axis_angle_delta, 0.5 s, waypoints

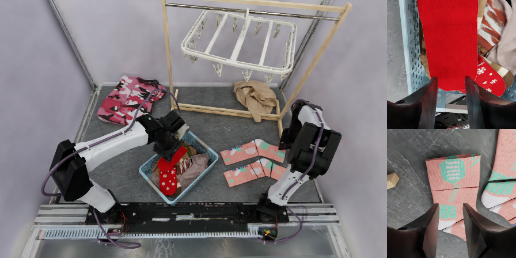R 283 -437 76, -12 -19 -97, -90 44 2, 29. L 199 89 132, 23 -17 -96, -61 -80 0, 32. Camera -193 1 891, 57 -2 -82, -1 -100 2

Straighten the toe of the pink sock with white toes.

right position: -0.2 0.5 -2.3; rotation: 0.03 0.17 0.98 2.7; gripper: 2.6
left position: 0.0 0.0 0.0; gripper: 3.1
